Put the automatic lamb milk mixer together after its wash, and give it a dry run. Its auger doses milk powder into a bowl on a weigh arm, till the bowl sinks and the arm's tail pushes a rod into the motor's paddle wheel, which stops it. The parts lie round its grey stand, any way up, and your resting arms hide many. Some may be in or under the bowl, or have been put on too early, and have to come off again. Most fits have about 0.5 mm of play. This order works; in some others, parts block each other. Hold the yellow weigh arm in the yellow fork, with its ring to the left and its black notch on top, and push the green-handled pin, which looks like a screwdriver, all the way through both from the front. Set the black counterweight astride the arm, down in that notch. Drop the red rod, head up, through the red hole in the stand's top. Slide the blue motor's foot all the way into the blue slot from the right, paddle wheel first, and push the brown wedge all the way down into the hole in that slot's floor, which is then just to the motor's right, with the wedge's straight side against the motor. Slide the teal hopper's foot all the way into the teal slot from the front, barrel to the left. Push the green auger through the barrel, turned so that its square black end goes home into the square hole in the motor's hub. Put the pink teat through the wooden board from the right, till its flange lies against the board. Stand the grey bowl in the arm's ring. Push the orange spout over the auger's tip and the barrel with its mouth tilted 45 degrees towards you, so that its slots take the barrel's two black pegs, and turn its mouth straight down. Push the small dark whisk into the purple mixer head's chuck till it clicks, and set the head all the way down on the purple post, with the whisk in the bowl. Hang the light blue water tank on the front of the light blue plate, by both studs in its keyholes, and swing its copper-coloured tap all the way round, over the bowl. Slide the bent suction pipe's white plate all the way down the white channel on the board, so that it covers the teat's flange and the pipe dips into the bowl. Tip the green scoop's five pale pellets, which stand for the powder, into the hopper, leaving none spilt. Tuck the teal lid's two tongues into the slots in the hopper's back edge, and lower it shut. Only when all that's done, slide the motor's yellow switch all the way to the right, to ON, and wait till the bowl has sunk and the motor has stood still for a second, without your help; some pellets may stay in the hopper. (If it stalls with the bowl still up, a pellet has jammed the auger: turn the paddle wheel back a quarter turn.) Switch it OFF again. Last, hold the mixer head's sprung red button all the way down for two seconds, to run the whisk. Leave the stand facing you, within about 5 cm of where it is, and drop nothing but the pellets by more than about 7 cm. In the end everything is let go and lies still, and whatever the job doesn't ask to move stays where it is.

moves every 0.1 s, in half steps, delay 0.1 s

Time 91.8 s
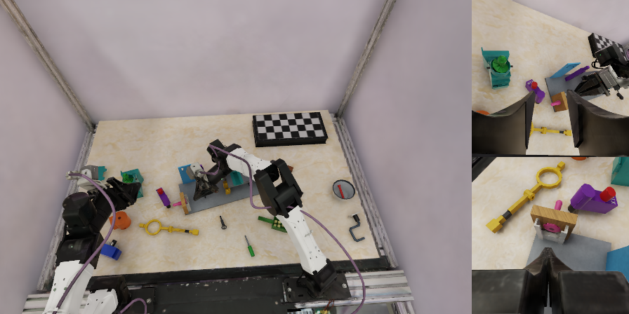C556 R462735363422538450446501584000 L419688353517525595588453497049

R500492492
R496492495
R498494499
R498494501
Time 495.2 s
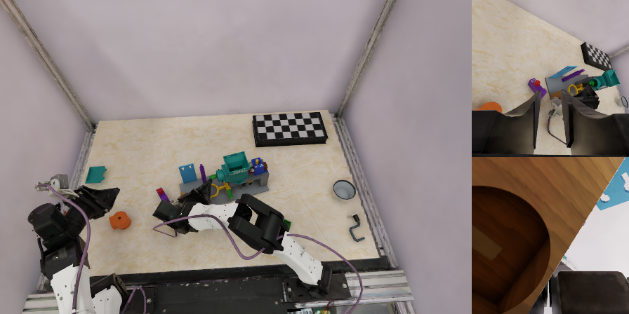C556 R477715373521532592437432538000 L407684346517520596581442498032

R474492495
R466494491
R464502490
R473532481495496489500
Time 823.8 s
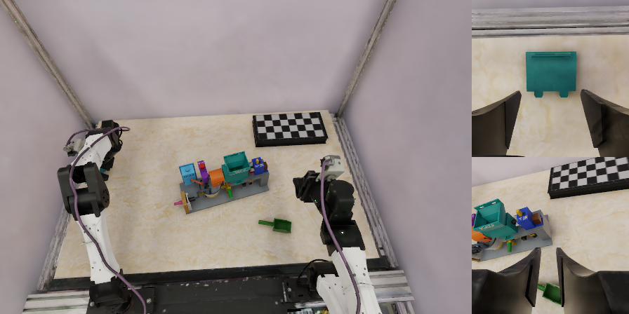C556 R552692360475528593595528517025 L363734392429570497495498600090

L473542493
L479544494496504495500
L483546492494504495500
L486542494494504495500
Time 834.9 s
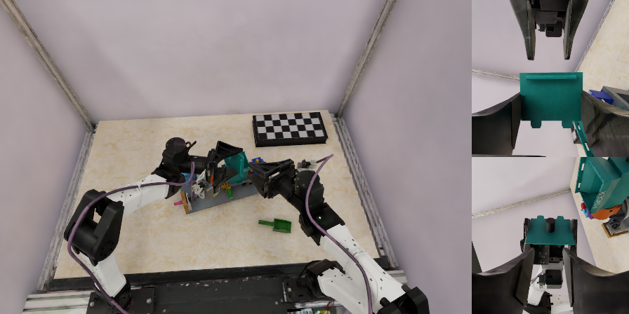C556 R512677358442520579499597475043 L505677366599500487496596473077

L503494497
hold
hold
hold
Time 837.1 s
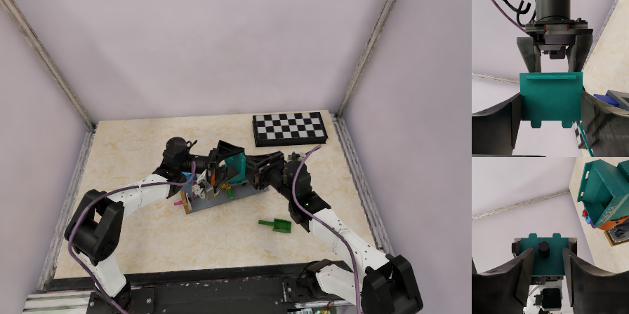C556 R505679366441522578501597474043 L506675365599499485497597475077

R496490501
R496490501
R496492501
R498492501
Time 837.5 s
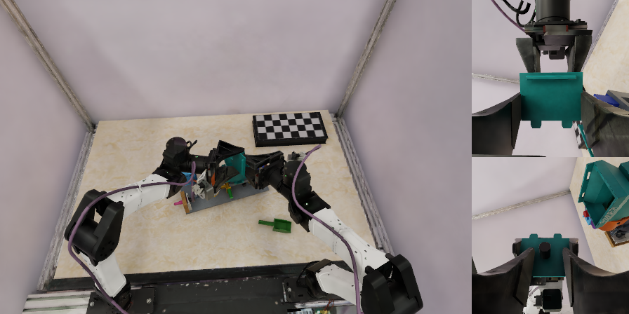C556 R505679367442521578500597474043 L506675365599499485497597475077

R498494501
R498494499
R498496499
R499496498
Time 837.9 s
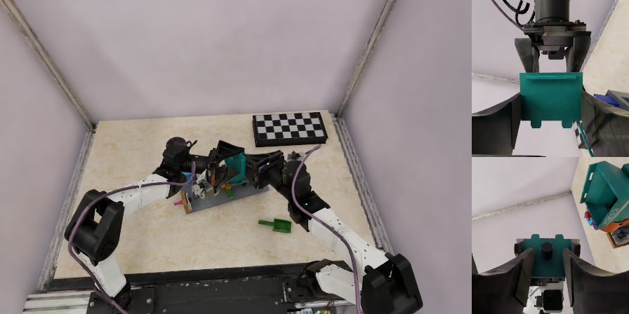C556 R505678367442520579500597475043 L506675365599499485497597475077

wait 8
R499498498500500500460
R499498498500500500460
R499504496500498500470
R499502498500500500487 L500504500
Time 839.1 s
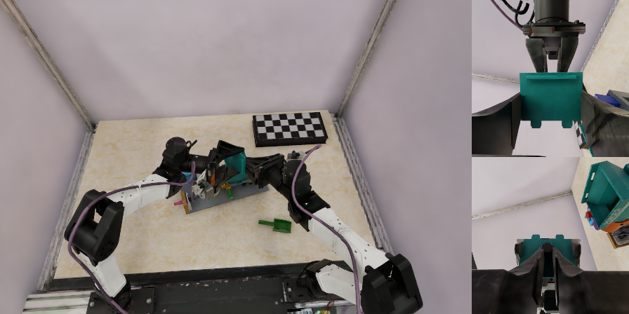C556 R505678367442520579500597476014 L506675365599499485497597476077

R499502498500500500487 L500506500
R499502498500500500487 L500506500
L500506500
L500504500
L500504500
L500504500
L500504500
L500504500
L500504500
L500504500
L500504500
L500504500
L500504500
L500504500
L500504500
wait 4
L500502500500500500514
L499500502500498500514
L499500502500498500513
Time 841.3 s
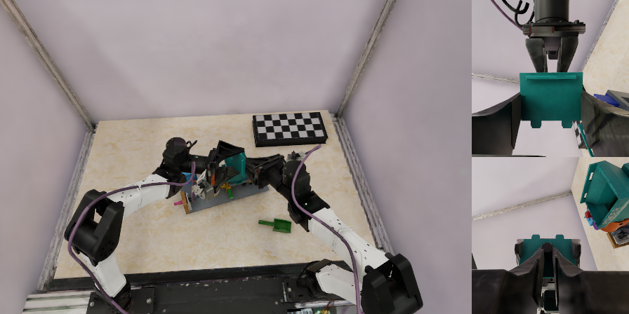C556 R505678367442520579500597475014 L506676365599499485497597474083

R506504505 L500494500
R507506508 L493492498
R507506508 L488490495
R506504507 L480488489
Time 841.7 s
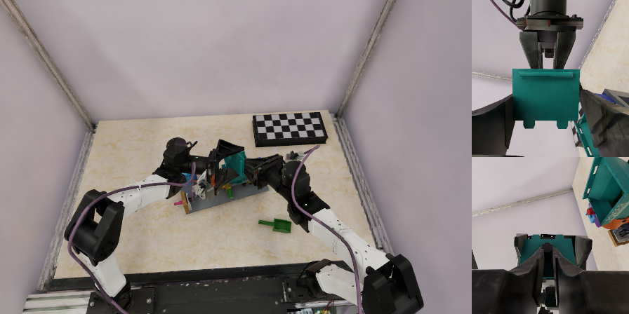C556 R504677366440519578500597476014 L506677365599500486496596473090

R506502507 L474484483
R504500507 L478482483505502496500
R507498508 L477480484505502496500
R508498512499506502490 L477480484507504496500
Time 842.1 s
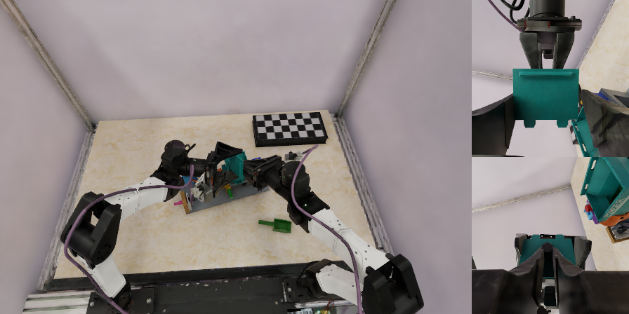C556 R503678365438520576501597476015 L504677364599500487496596472090

R508498512499506502490 L474478483505504496500
R508496512501506502490 L473476481507504496500
R507496510501506502490 L475476480505506496500
R507496508 L475478478506506498500
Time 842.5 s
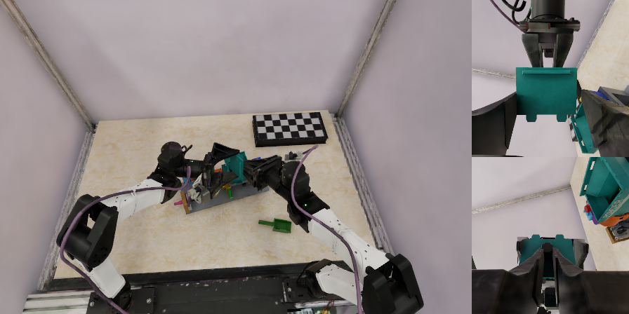C556 R503678365439520576501597476015 L502677363599500488497596472090

R506496507 L480478481506506498500
R504498505 L485482484506506498500
L490484486506506498500
L490488488506506498500
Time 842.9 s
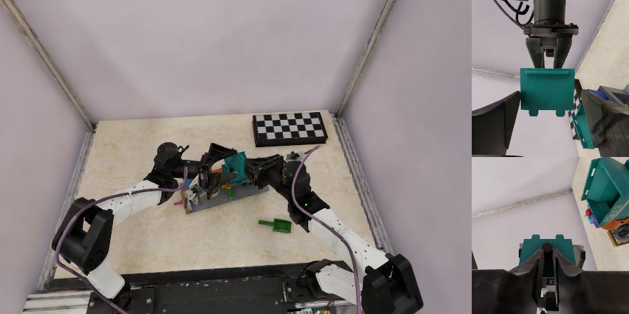C556 R505678366441519578500597476015 L500676362599500489497596472090

R497500497 L492488488506506498500
R497500497 L492488488506506498500
L493486490506506498500
R497500497 L495488491506506498500
R494504495 L497486497507504496500
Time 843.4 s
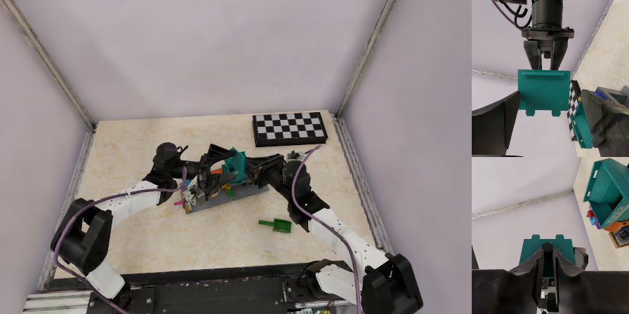C556 R505677367441518579499597477015 L500676360599500486496596472090

R496508493 L498484501507500496500
R496510493 L499484504507498496500
R496510493495496497490 L500486506505498496500
R496510495 L500488506505498496500
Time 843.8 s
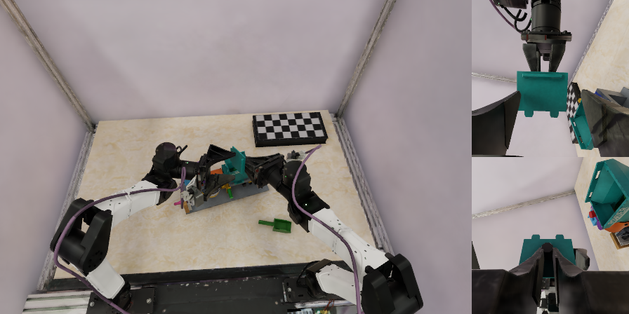C556 R505677367442517579498597477015 L499676360599500484496596473090

R496510495 L499490504
R496506495 L501494504
R497502497 L501496504
hold
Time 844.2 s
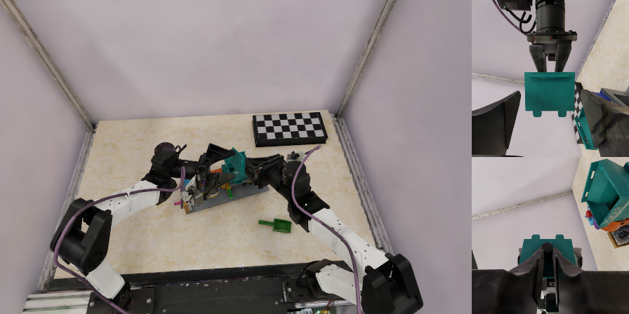C556 R505678367442520579500597475015 L499674360599499485497597476090

R498496499
R498494499
R498494501
R500496500
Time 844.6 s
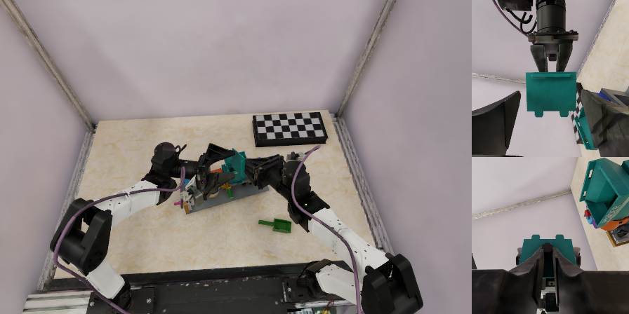C556 R505678366441520578500597475015 L499674360599499485497597475090

hold
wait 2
R501496502509500487490 L484496501488490493500
R499492504517500472490 L464494498475482486500
R500488506524502462490 L446492495465474481500
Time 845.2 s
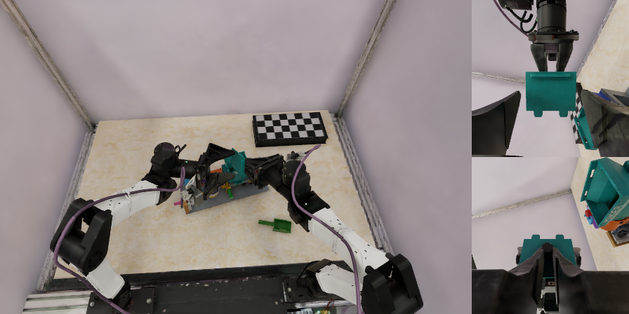C556 R505678366441520578502597476015 L499674360599498486498596472090

R500490506526502455490 L438490493462472476500
R499504504525504451490 L438478493463470473500
R504512507522504448490 L438476493462470471500
R507516508522506448490 L436480494460470470500
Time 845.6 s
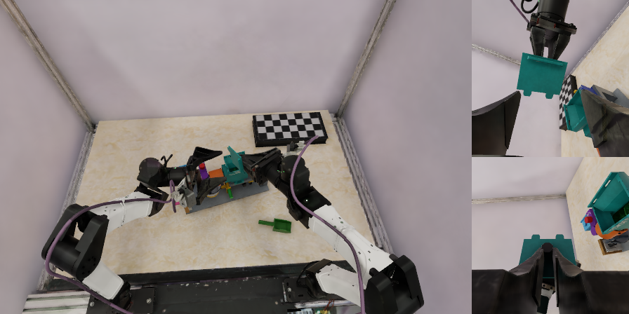C556 R504674367443520580519598490015 L490674359599488501511589455090

R507518510522506448490 L436484496460468470500
R507522510524508447490 L435490498458468471500
R505526509522508448490 L435494498456468471500
R507526510522508448490 L434498501456468471500
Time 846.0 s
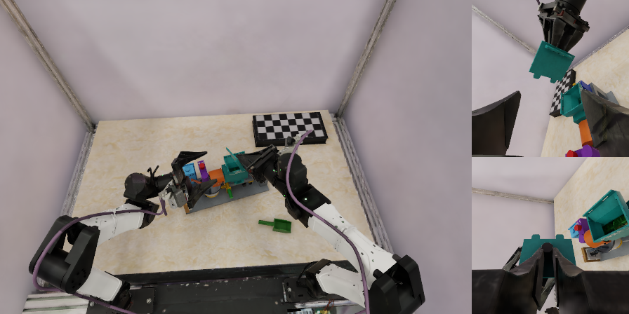C556 R504674367447521582540592502015 L481672358596479518528577442090

R508524512522508448490 L434502501456466471500
R510524514523508450490 L434508503454466472500
R508526514525508449490 L432514503454466472500
R508528514523508450490 L433522505450468473500
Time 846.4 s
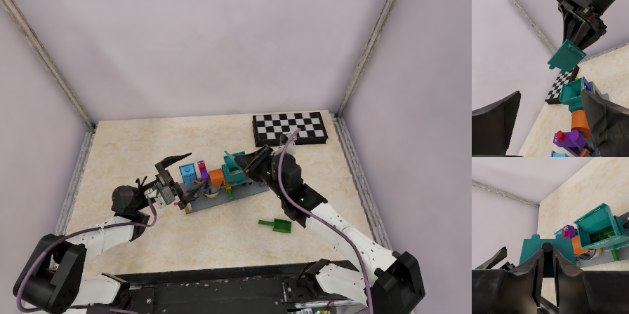C556 R504675368452523585559580512015 L472670356589471536546561435090

R508526514523508451490 L431532508448468473500
R508522514524508453490 L434540509445468475500
R508518514526508455490 L434544509445468476500
R509516516527508457490 L436548508443468477500
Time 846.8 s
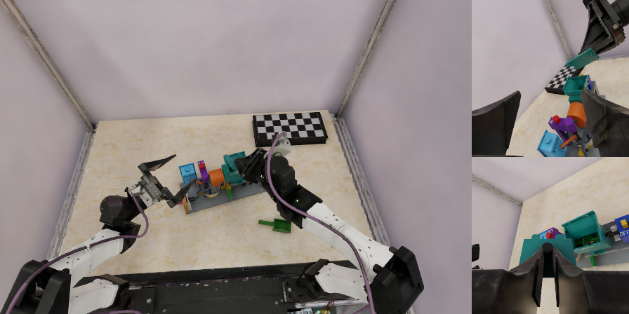C556 R504679368457524587574564519015 L462669355578468554562541433090

R509518516525508457490 L434556509443468477500
R509522516524508460490 L434564509441468476500
R508528514522508460490 L434570509441468476500
R508532512522506462490 L436572508439470476500
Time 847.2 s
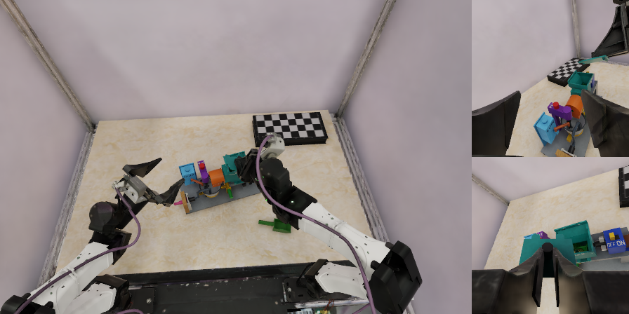C556 R504679370461521590585547526015 L453668355565471570576519437090

R509536510520508463490 L435574506439470478500
R509544510518508463490 L435576506439470478500
R509546508517508464490 L437574506441470478500
R510546507515506464490 L438568503443472477500
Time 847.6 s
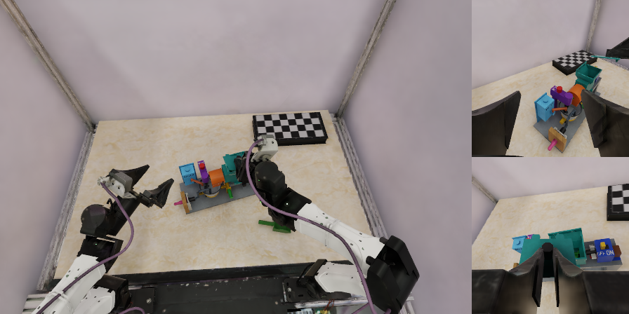C556 R504680371464517592590530530015 L443673354551482584585496448090

R510544507513506467490 L438558503445472476500
R510540507514506469490 L438548502449472475500
R510542505512506471490 L441542498451472475500
R509544504511506474490 L443546496451472475500
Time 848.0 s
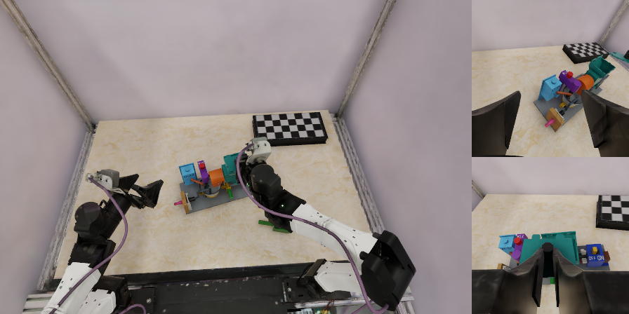C556 R504682373466515593594515532015 L433680354536498593590475464090

R509542502510506476490 L443548496451474475500
R509538502508506479490 L442548494453474474500
R509536502507506481490 L446546493456476478500
R511534501506506484490 L465536494466484483500
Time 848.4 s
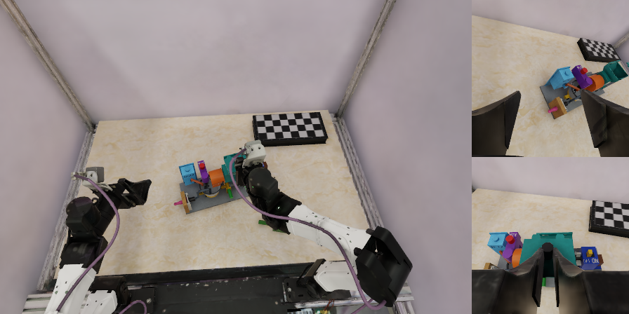C556 R504684373467513594594505533015 L422684353521515597590458486090

R510538505503508489490 L486526496478494490500
R510542507500508492490 L500518500486500494500
R507544510498506492490 L505510503493502498500
R508546512498506494490 L506504505
